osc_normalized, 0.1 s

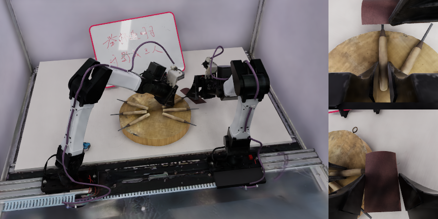R 351 -216 73, 73 55 -41, 42 -83 -35, 66. L 317 -110 64, 34 -68 -65, -89 -46 1, 15. Camera -739 62 1041, 72 -10 -69, -13 -99 0

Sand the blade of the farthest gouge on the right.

[0.073, 0.040, -0.001, 0.019, -0.035, -0.005, -0.09, 0.000, 0.000, 0.000, 0.000, 0.000, 0.000, 1.00]
